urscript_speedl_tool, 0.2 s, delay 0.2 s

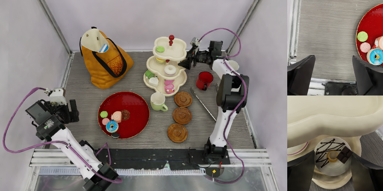R 212 790 695, -88 25 40, 42 2 91, 60. L -364 747 341, -6 64 76, 100 0 8, 71. Camera 961, -2 87 50, 100 2 0

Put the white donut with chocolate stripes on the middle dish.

speedl(in_tool([-0.001, 0.001, -0.002, 0.01, 0.01, -0.01]), a=5) # right
rq_move(116) # right
speedl(in_tool([0.000, 0.000, 0.000, 0.00, 0.00, 0.00]), a=5) # left
rq_move(43) # left
